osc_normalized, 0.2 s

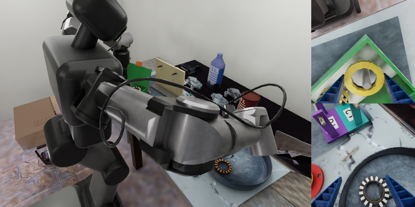R 373 -345 80, 26 58 -77, 84 -52 -11, 75. L 233 261 45, -10 3 -99, 32 95 0, 63. Camera -111 -650 659, 42 67 -62, 84 -54 0

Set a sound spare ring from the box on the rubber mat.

[-0.033, 0.276, 0.178, 0.345, 0.157, -0.085, -0.50, 0.006, -0.002, 0.190, -0.009, 0.002, 0.008, -0.04]
